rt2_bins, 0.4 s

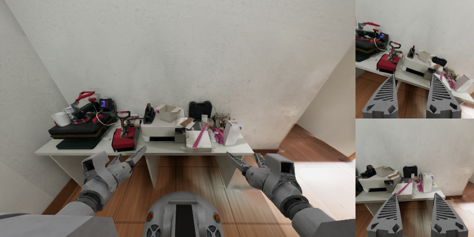R 214 -262 287, 93 -2 -37, -3 -100 -3, 119. L 221 247 295, 94 -3 -35, 10 -94 33, 119. Base. Camera -114 25 702, 84 2 -55, 1 -100 -1

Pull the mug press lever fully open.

0 128 128 128 128 128 128 3 128 128 128 128 128 128 2 144 127 128
